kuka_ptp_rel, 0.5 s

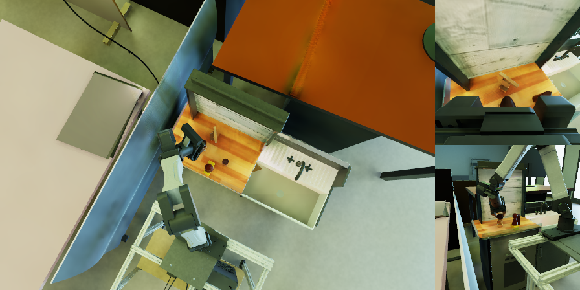R joints 44 111 60 -18 48 52, 334 176 75, 68 -38 -63, -37 -92 15, 36. Camera 196 27 1287, 14 7 -99, 44 -90 0

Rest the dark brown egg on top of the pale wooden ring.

PTP_REL {A1 0.00, A2 2.54, A3 -0.60, A4 2.34, A5 0.36, A6 0.80}
GRIP(0.0)
